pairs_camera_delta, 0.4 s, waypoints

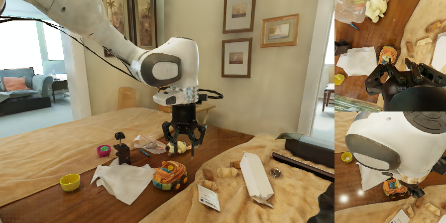R 55 129 682, 3 95 30, 95 6 -30, 53. Camera 417, -1 -96 -27

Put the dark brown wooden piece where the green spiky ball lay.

position x=+84 y=+44 z=+31 rotation rx=-2.6 ry=-29.7 rz=-7.7 grip=-16
